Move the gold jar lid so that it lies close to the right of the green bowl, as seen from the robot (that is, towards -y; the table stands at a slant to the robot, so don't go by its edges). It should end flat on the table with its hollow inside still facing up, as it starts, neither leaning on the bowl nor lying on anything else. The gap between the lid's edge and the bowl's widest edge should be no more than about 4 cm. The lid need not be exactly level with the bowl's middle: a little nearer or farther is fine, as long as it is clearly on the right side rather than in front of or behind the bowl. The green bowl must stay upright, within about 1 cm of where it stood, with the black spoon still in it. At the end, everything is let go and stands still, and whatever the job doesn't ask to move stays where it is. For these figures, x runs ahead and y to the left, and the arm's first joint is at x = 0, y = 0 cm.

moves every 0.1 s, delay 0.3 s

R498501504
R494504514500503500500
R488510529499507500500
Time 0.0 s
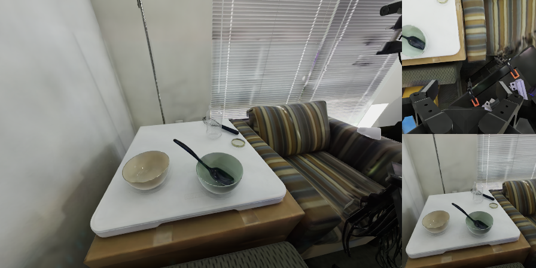C531 R586493310499600504600501506085

R481518544499512500500
R475527556499515500500
R470536565499517501500
R467547571499519501500
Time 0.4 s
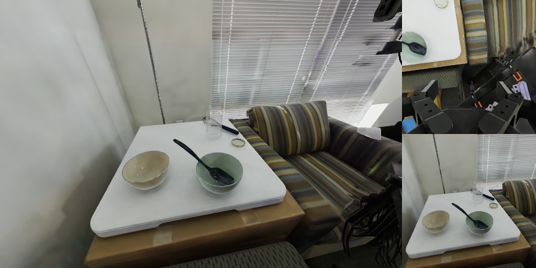C531 R583496319499600504600501499085

R465560574498521500500
R463572573498522500500
R463582569498522500500
R465590562499522500500
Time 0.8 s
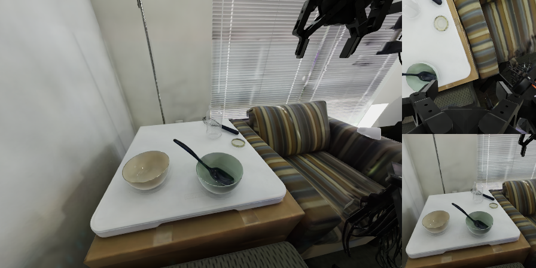C531 R571512345499600503597502475085

R468595554499522500500
R472597544499520500500
R476594534498518500500
R481587525498516500500
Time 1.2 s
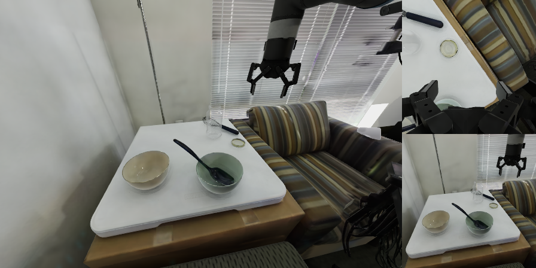C531 R556548371499600502584502446085

R485574517499514500500
R490557510499510499500
R494535504499506499500
R497516500
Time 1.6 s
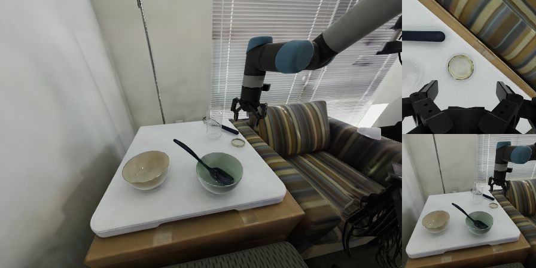C531 R550576380499600501573501431085

R499505498
R499502498
R500502498
R500502498
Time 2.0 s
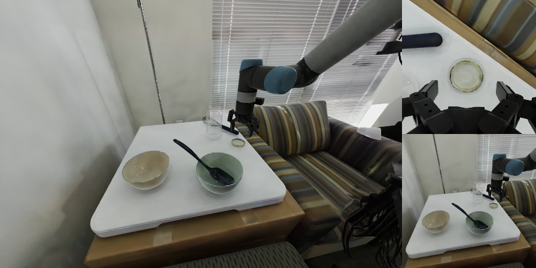C531 R548584381500600500569500428085

R500502498
R500502498
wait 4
R500506500
R499512500
R498516501
R498516501
R498512502
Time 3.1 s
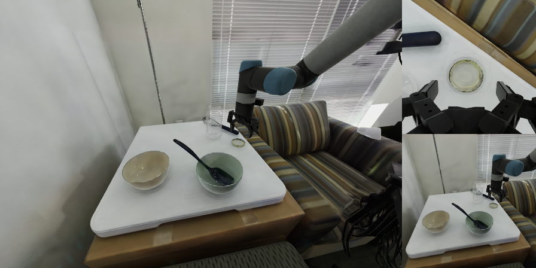C531 R548586381500600500569500428085

R499511501
R499511501
R499509501
R499508501
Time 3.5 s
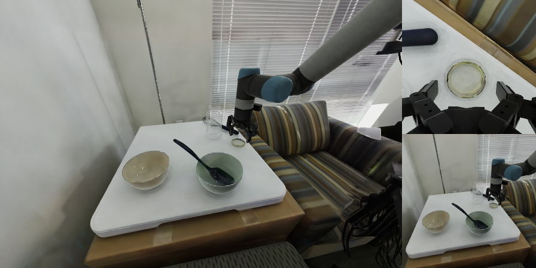C531 R548591381500600499569499428085

R500507501
R500506501
R500504501
R500504501
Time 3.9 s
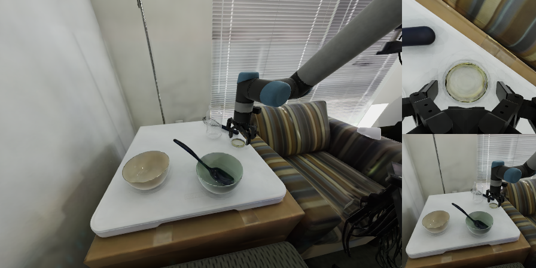C531 R547595381500600500569499428085

R500502502
R500499502
R500496502500500500465
R500495501500500500465
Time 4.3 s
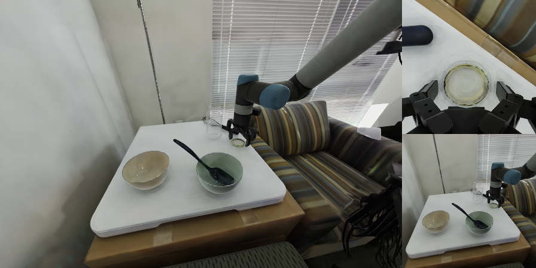C531 R547597381500600499569499428085

R500493502501500501466
R500492502501500501481
R500492502501500500488
R500491502500500500488
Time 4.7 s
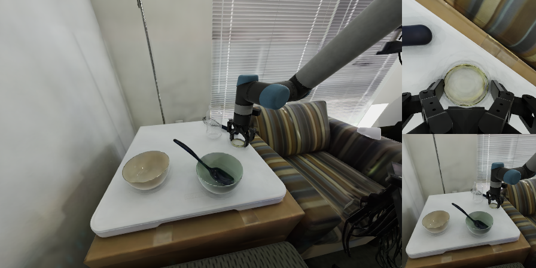C531 R547596381500600499569499428062

R499486503501500500488
R499481503
R499479503
R500486502
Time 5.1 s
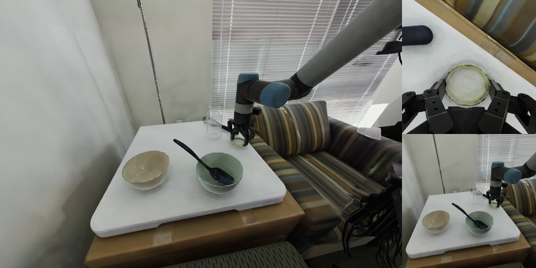C531 R548594380501600499569499428062

R500492502
R500496502
R500496502
R500496502
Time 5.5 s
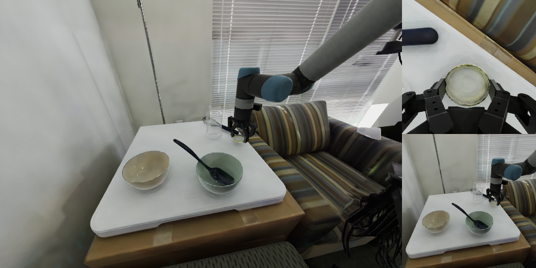C531 R547590381501600500569499428062

R500497502
R500498501
hold
hold
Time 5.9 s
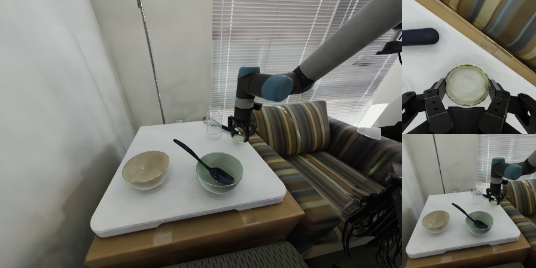C531 R547589381500600500569500428062

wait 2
R492503479
R478510430
R471515386
R478513392
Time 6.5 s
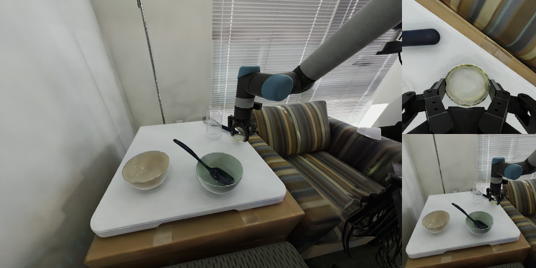C531 R546590376500600500569500428062

R490506442
R497501484
hold
hold
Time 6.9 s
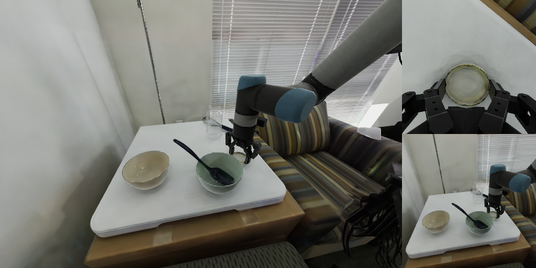C531 R540594346500600500569500428062

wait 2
R500502499
R500503499
R500504500
R500504499
R500505499
R500505499
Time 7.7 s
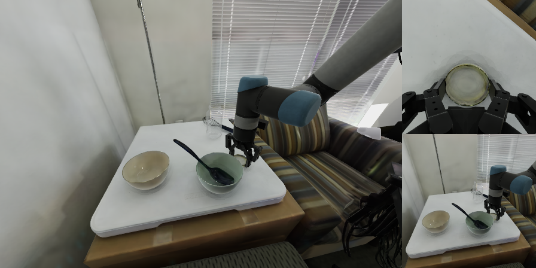C531 R539594346500600500569500428062

R500505499
R500505499
R500505499
R500506500
